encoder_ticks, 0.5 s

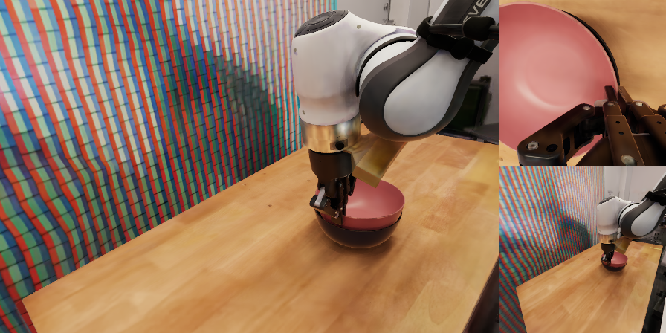R joints 47 25 -17 -124 -7 144 30, 485 247 89, 3 -20 -98, -13 97 -21, 3. Camera 185 682 450, 70 -56 -43, -65 -75 -9
2586,2332,1855,634,1967,3684,2387,3

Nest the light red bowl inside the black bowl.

2584,2342,1858,643,1968,3687,2395,0
